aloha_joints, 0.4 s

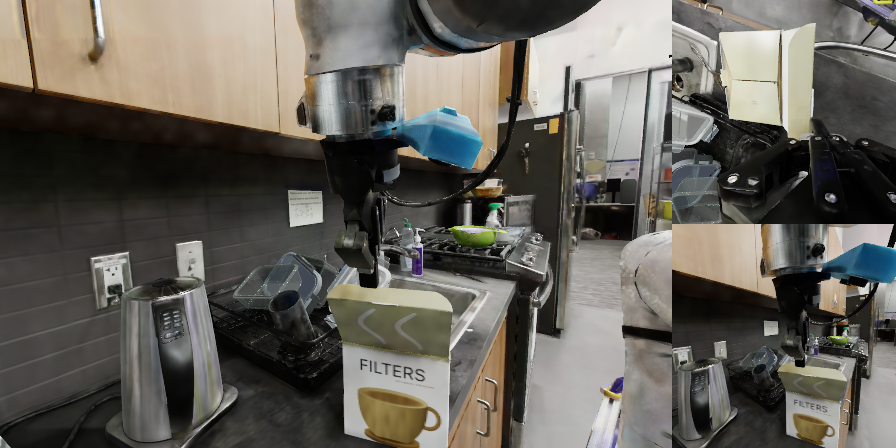R joints 15 -31 36 -132 0 102 19, 263 292 284, 17 -27 -95, -43 85 -31, 0. Camera 41 542 387, 74 -66 -11, -67 -74 -3
[0.269, -0.537, 0.634, -2.305, -0.003, 1.772, 0.338, 0.00]

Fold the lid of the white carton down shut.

[0.273, -0.468, 0.686, -2.314, 0.003, 1.814, 0.380, 0.00]
